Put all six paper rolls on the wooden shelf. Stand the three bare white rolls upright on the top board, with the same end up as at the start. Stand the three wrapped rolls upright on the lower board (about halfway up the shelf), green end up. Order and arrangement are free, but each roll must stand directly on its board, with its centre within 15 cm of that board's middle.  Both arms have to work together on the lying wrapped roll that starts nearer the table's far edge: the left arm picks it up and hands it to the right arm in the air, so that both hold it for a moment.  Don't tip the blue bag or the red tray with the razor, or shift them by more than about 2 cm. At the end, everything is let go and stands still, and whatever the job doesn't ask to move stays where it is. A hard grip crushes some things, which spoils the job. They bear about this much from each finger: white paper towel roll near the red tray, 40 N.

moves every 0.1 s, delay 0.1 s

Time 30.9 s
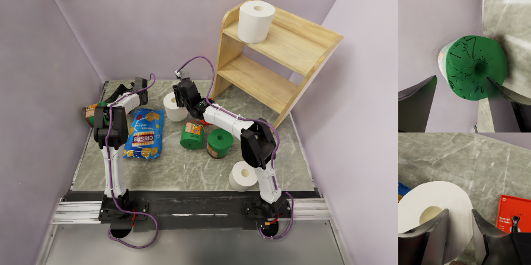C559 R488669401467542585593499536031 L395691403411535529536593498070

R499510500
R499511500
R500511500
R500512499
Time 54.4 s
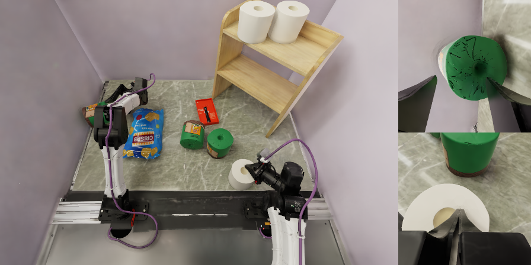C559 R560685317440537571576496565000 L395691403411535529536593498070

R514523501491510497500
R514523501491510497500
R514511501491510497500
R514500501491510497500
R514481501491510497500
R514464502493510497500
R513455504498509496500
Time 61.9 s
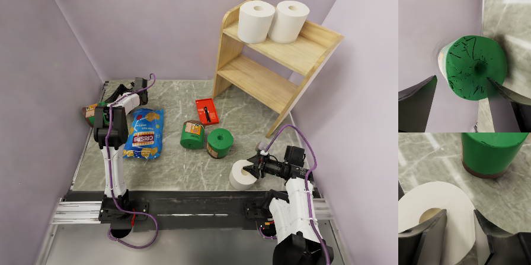C559 R561683321424544548553498585036 L395691403411535529536593498070

R499454497
R497474494497499502490
R497487493496499502490
R497493494
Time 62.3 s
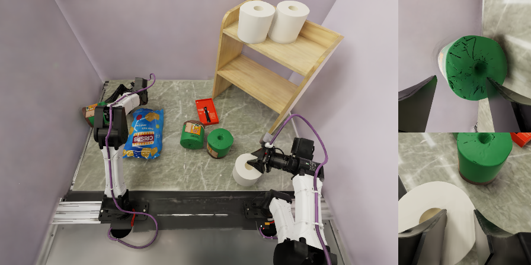C559 R561673321425545548553497585036 L395691403411535529536593498070

R498492497
R499491499
R499491500
R499492501
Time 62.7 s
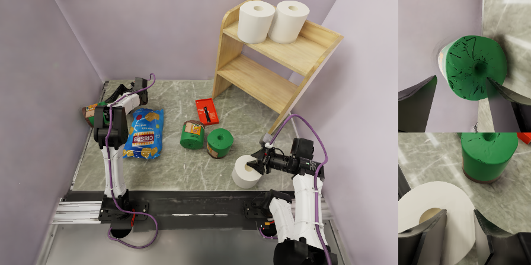C559 R560673320424546547553500585036 L395691403411535529536593498070

R499494500
R499496500
R499498500
R499498500
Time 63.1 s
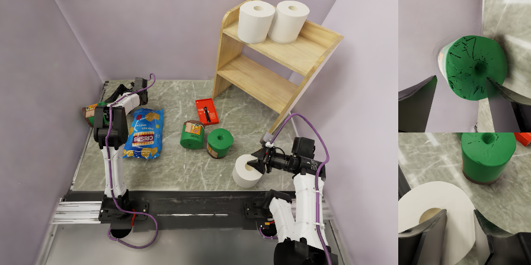C559 R561672320424546547552499585036 L395691403411535529536593498070

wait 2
R500489505502504501490
R502478509503507501490
R505459518505514501490
R508444526507520501490
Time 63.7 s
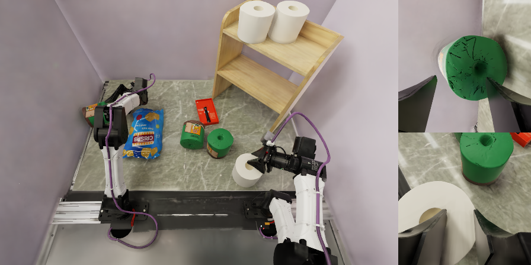C559 R561667321426544551556499583036 L395691403411535529536593498070

R511436531508525501490
R514433535508529501490
R517432538507532502490
R519430540508534502490
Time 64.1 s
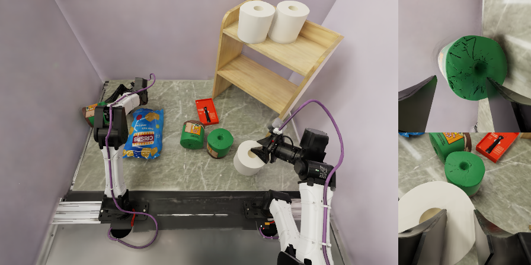C559 R561648327436539566569493572036 L395691403411535529536593498070

R522429542509535503490
R525429544510537503490
R527430544511538503490
R528428543513539503490
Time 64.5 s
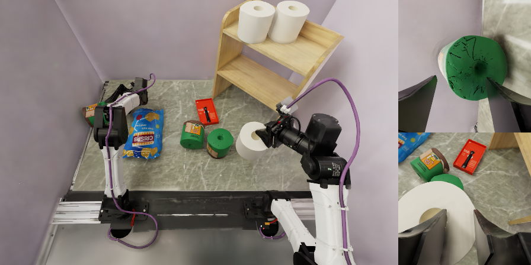C559 R563631334450537579582491556036 L395691403411535529536593498070

R531429541515540503490
R533429539516540503490
R534430536517541503490
R535430533518540504490
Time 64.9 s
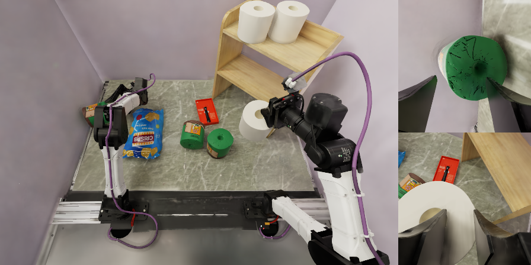C559 R565615343472532590593487533036 L395691403411535529536593498070

R535434529519540504490
R537437526519540505490
R537439524519540505490
R536435520521539505490
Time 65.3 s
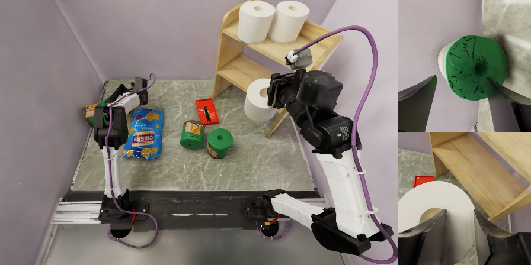C559 R569602354502526597598482503035 L395691403411535529536593498070

R536434518522539506490
R535437516522539506490
R535438514522538506490
R534439511522538506490
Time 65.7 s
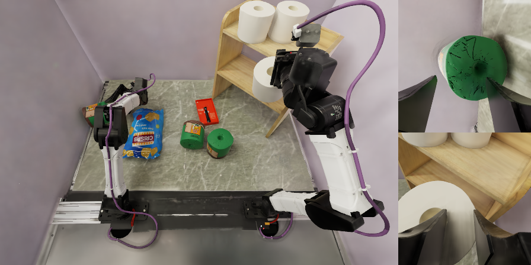C559 R574589363529514595595482474035 L395691403411535529536593498070

R533440509521537506490
R532441506521537505490
R536448508519535505490
R539457510516533505490
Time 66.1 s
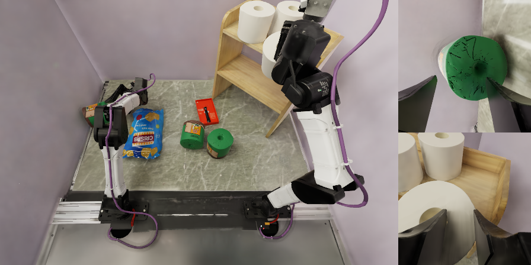C559 R579575370553501585584487448035 L395691403411535529536593498070

R543474512512525506490
R544487511508519506490
R539498507505513506490
R528500504505508505490
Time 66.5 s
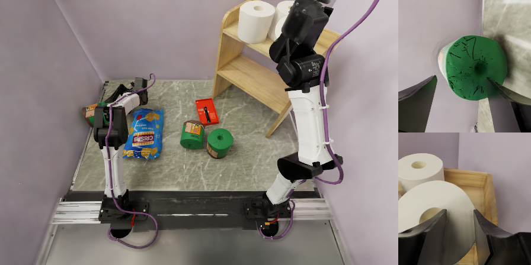C559 R588571377566498575574491434035 L395691403411535529536593498070

R520503504505505505490
R513505505505503504490
R512503503506503505490
R511499499508503505490
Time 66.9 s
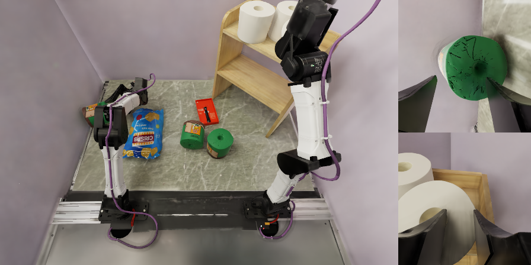C559 R593574381569500573572490432035 L395691403411535529536593498070

R511499498508503505490
R510501498507503504490
R510503499506504503490
R510504500505504503490
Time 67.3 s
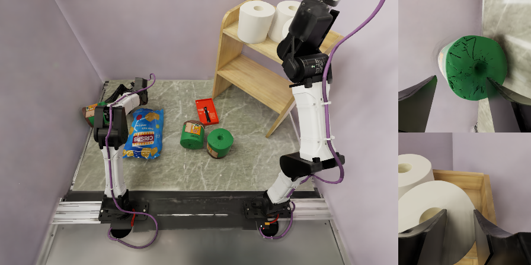C559 R595575382568499574573494432035 L395691403411535529536593498070

R510504500504505503490
R509504500503505503490
R508504499503505503490
R507504498503505502490
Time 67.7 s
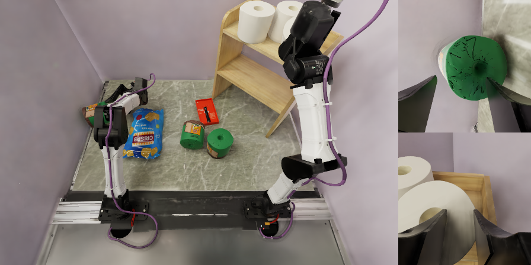C559 R595575382567498574574495433035 L395691403411535529536593498070

R507504498502505502490
R506504498502505502490
R506503498501505502490
R505503498501504502490
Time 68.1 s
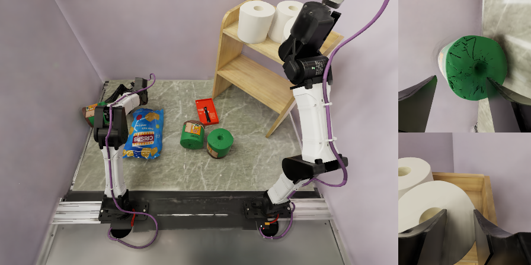C559 R596575382568497573573497432035 L395691403411535529536593498070

R504503499501503501490
R503503499
R502502499
R501502500
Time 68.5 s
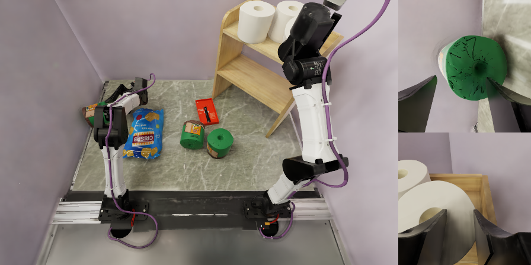C559 R597575382570497572572499430035 L395691403411535529536593498070

hold
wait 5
R500501500498500500521
R500501500498500500521
R500501500498500500520
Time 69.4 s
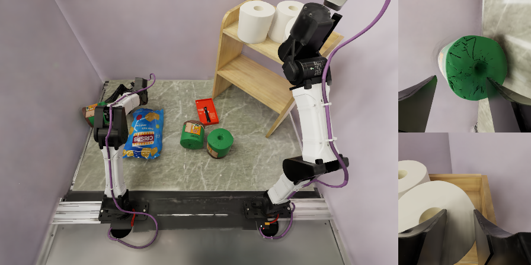C559 R598575381571497570570499429053 L395691403411535529536593498070

R497503502
R496502502
R496502502
R496502502
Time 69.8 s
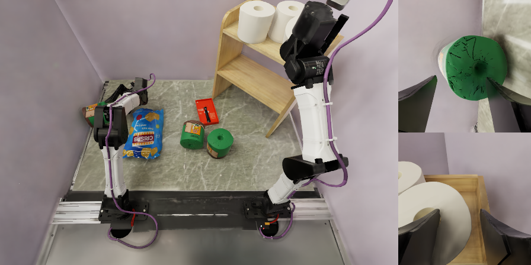C559 R598575381572497570570499428055 L395691403411535529536593498070

R496498499499499500507
R495493496499499499507
R495490494500499499510
R494487493501499500506
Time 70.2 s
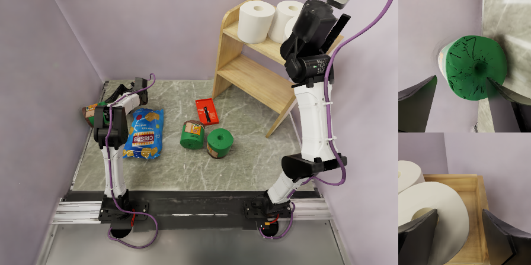C559 R598575381571498570570498429062 L395691403411535529536593498070

R495488493501499500505
R496489494
R498490493503500500500
R498489493504500500500
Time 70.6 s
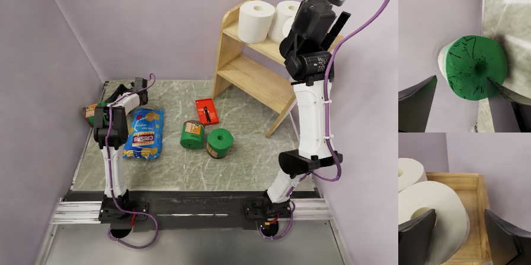C559 R597574381571500570570495429066 L395691403411535529536593498070

R498489493504500500500
R499490494504499500500
R500490494504499500500
R501490494504500501500
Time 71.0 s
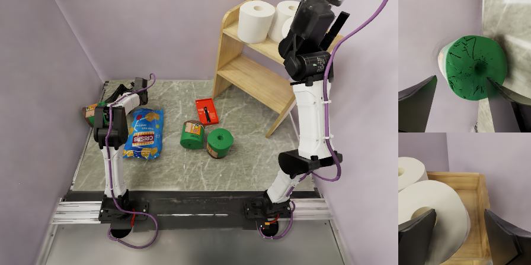C559 R596574381571500571570495429066 L395691403411535529536593498070

R501490494504500501500
R501491495504500501500
R502492495504500501500
R502493496503500501500
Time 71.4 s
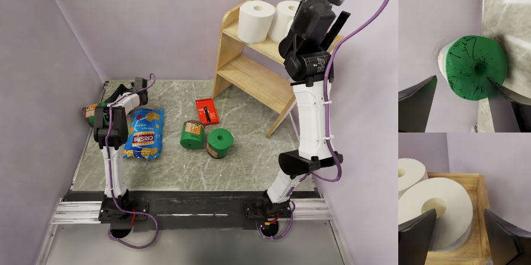C559 R596573380571499571571496429066 L395691403411535529536593498070

R502495497
hold
R500502502
R500503503
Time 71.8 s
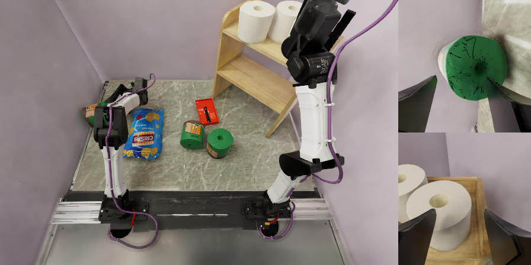C559 R597571379571497571571499429066 L395691403411535529536593498070

R500504503
R500503503
R500504503
R500504503
R500505503
R500505503
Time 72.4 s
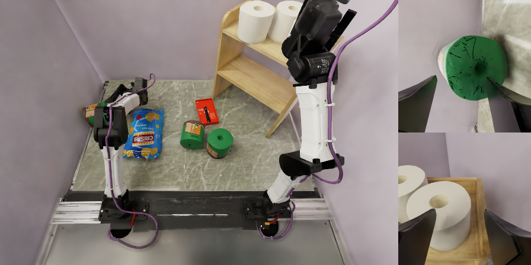C559 R597571378571497571571499429066 L395691403411535529536593498070

R489508493
R479512483498499500500
R479510483
R481508476502497503500
R486515476502497505500
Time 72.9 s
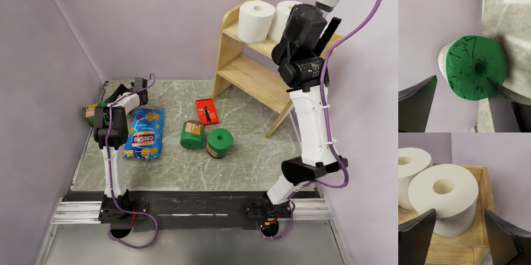C559 R590576376569500573573495432066 L395691403411535529536593498070

R483529478500495506500
R485522483501496505500
R485522485502495506500
R485524485502495507500
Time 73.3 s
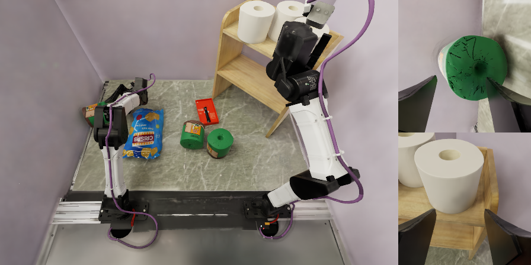C559 R586585371565505576576493436066 L395691403411535529536593498070

R482533484501494507500
R485524486502495507500
R485524486501495507500
R484526487501495507500
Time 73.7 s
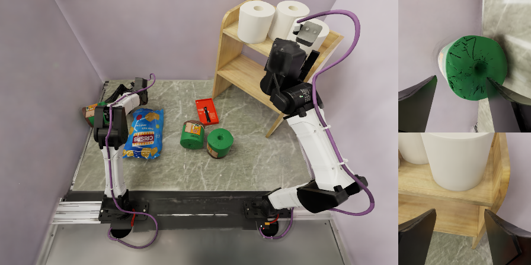C559 R581594368560510579580496440066 L395691403411535529536593498070

R480537485498493507500
R484531487498494505500
R485530486498494505500
R484532486498493506500
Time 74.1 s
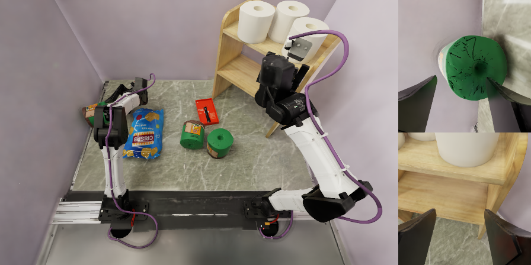C559 R577603365555514582583497444066 L395691403411535529536593498070

R480539484497492506500
R483531488498493505500
R483531488498493506500
R482534488497493506500
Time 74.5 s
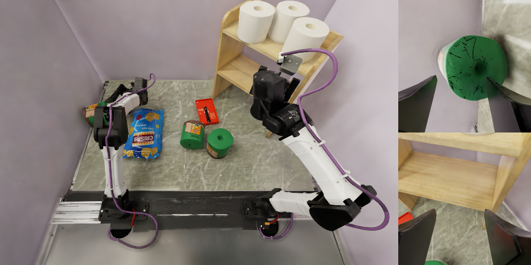C559 R572613361549519585587499450066 L395691403411535529536593498070

R479540485496492506500
R483532487497493505500
R484533487497493505500
R483534487497493506500
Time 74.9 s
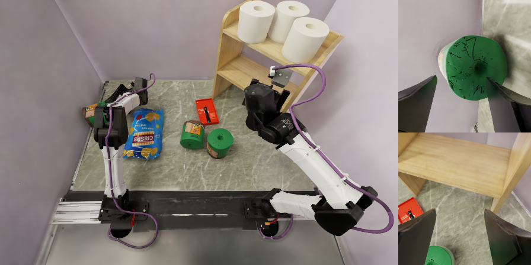C559 R566625358542525587590501456066 L395691403411535529536593498070

R480540485497492506500
R483531488498493506500
R483532488498494506500
R482532489498493507500
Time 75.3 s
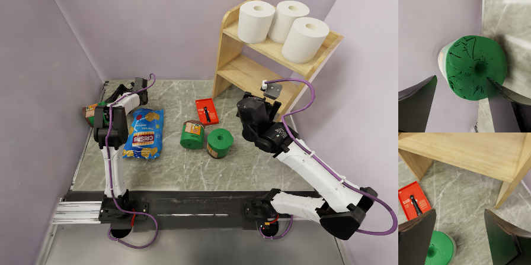C559 R562635354536530588592502462066 L395691403411535529536593498070

R478538486498492507500
R482530490499494507500
R481528490499494508500
R480529490499494509500
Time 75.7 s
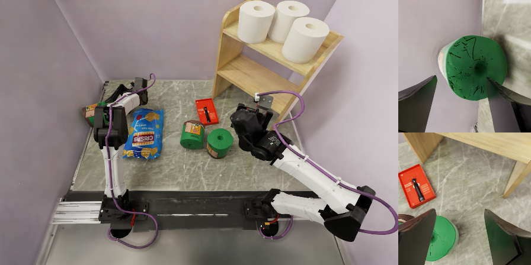C559 R557646351529535589595503468066 L395691403411535529536593498070

R477536488499492509500
R481529490499494507500
R481528491499494508500
R481525491500494509500
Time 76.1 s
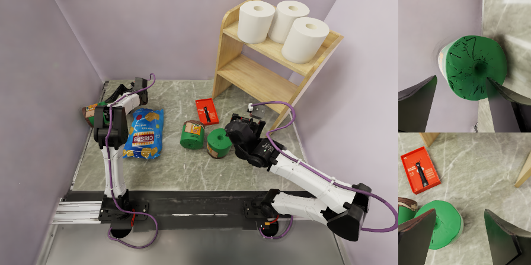C559 R552657347521540589596506474066 L395691403411535529536593498070

R480529490500494508500
R482526490499494507500
R485516494501496507500
R487512496501497507500
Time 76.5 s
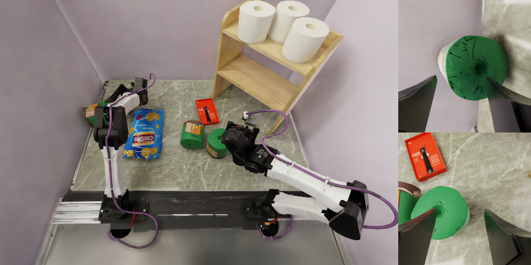C559 R548665345515543589597508479066 L395691403411535529536593498070

R489512496501497506500
R490512496501497505500
R491511496501497504500
R491509496501498504500
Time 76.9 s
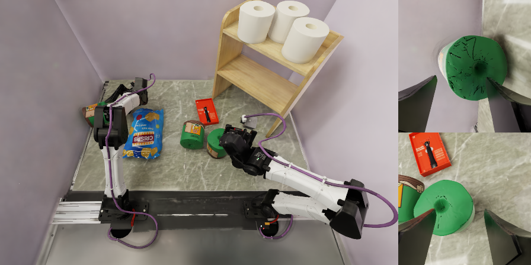C559 R546669343512545589598511482066 L395691403411535529536593498070

R492508496501498504500
R492509496500498503500
R493510497500498502500
R494508498
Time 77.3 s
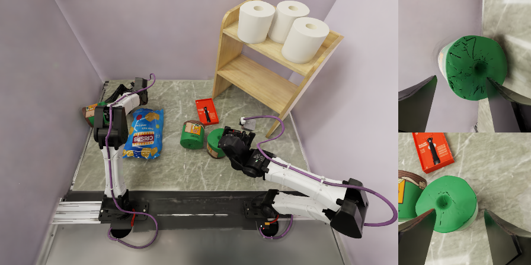C559 R545670343510545589598513483066 L395691403411535529536593498070

R496507498
R497506498
R497505498
R497504499
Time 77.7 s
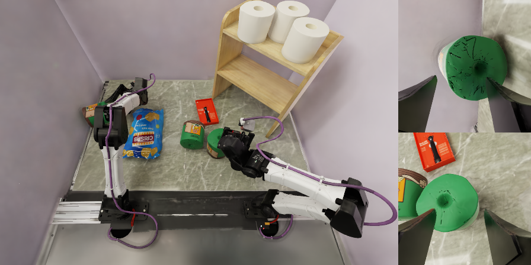C559 R544671342509545589598514483066 L395691403411535529536593498070

R497504499
R498504499
R499502499
hold
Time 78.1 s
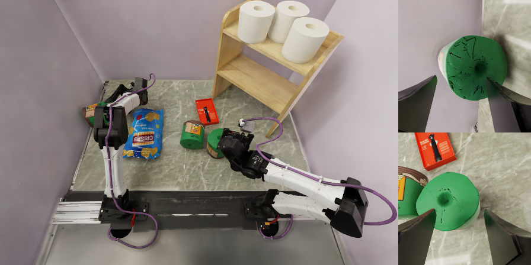C559 R544672342508545589598514484066 L395691403411535529536593498070

hold
hold
hold
R501504505 L491502502500498500500
R501507509 L483503503500496500500
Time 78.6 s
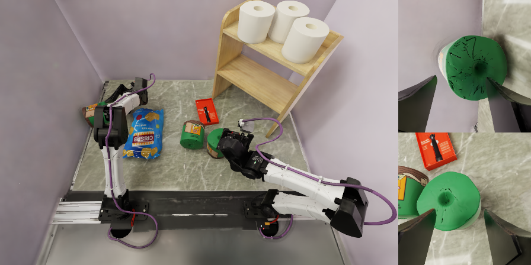C559 R543672342508545589598515484066 L395691403411535529536593498070

R501507510 L482503504500496500500
R502508513 L485505503499497500500
R503508514 L492508501498498500500
R503508514 L499508501
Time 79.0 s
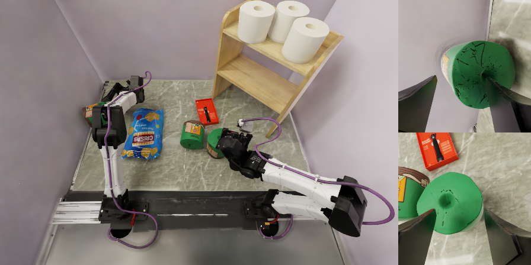C559 R543675345507545589597517484066 L390690403410535526536593502070

R503507511 L500508501
R502505510 L500507501
R502504510 L500506501
R503505511 L500506501
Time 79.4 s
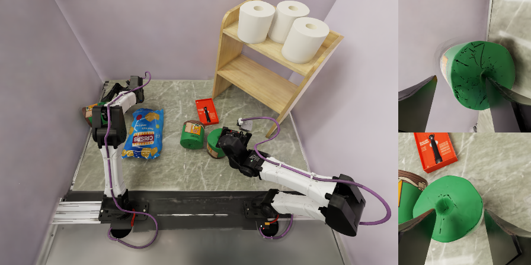C559 R543677347507545589597517484066 L390691404410535526536593501070

R503506511 L500504500
R503505509
R502503506
R502501505
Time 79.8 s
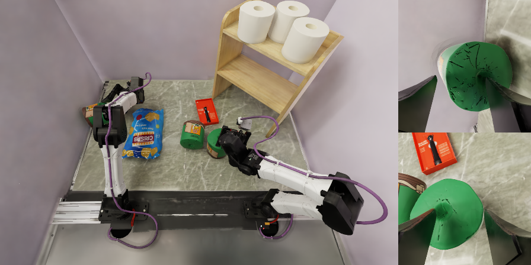C559 R543678349507545589597517484066 L390692404410535525536593499070

R503501504
R504501503
R504502503
R503502502
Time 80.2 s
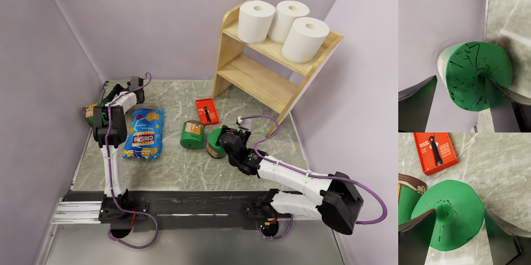C559 R544678349507544589597516485066 L390692404410535525536593499070

R502501501
hold
hold
hold
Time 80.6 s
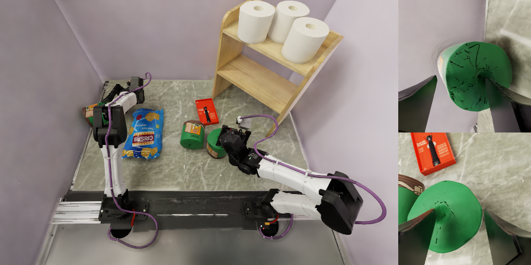C559 R544679350507545589598515485066 L390692404410535525536593500070

hold
L498498501
L496498502501501500500
L494498501
L493498501
L491499498
L490498497
